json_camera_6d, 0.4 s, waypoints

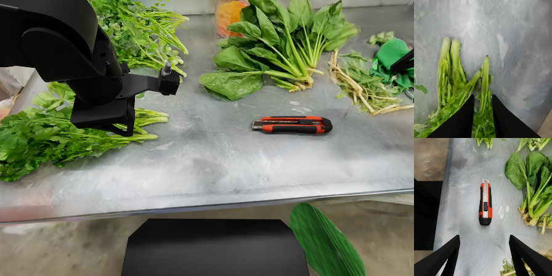R 296 -83 264, -74 34 58, 0 -86 51, 62. L -143 -21 327, 0 50 86, 18 85 -49, 22. Base. Camera 318, 0 -50 -86
{"right": {"position": [0.296, -0.083, 0.264], "rotation": [-0.669, -0.379, -0.640, 0.005, -0.863, 0.506], "gripper": 0.062}, "left": {"position": [-0.143, -0.021, 0.327], "rotation": [0.984, -0.153, 0.087, 0.176, 0.851, -0.495], "gripper": 0.022}, "base": [0.000, 0.000, 0.000]}

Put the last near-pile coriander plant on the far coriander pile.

{"right": {"position": [0.295, -0.083, 0.264], "rotation": [-0.669, -0.378, -0.640, 0.004, -0.863, 0.506], "gripper": 0.062}, "left": {"position": [-0.145, -0.010, 0.342], "rotation": [0.986, -0.146, 0.082, 0.168, 0.852, -0.496], "gripper": 0.024}, "base": [0.000, 0.000, 0.001]}
